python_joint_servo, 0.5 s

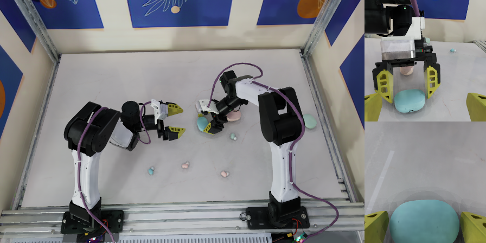R joints 16 126 87 -50 -44 -86, 360 -81 26, -18 68 -71, 97 24 -2, 67. L joints -23 122 43 76 63 1, 327 4 105, 7 -100 -3, -100 -7 4, 76. Camera -179 -1 959, 51 0 -86, -2 -100 -2
right.servo_j([0.286, 2.197, 1.521, -0.869, -0.769, -1.500])
right.gripper.move(0.067)
left.servo_j([-0.395, 2.131, 0.758, 1.331, 1.105, 0.012])
left.gripper.move(0.076)

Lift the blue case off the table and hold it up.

right.servo_j([0.286, 2.197, 1.517, -0.863, -0.769, -1.500])
right.gripper.move(0.062)
left.servo_j([-0.392, 2.129, 0.757, 1.330, 1.098, 0.013])
left.gripper.move(0.075)
